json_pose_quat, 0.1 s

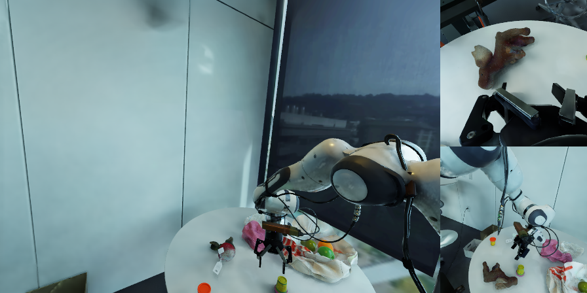R 521 106 113, -44 29 -85, 55 84 0, 89. Camera -5 544 702, 94 -32 -15, -31 -95 8
{"arm": {"position": [0.521, 0.106, 0.113], "rotation": [0.262, -0.274, -0.922, -0.078], "gripper": 0.089}}

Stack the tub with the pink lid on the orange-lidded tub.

{"arm": {"position": [0.538, 0.068, 0.083], "rotation": [0.354, -0.275, -0.887, -0.112]}}
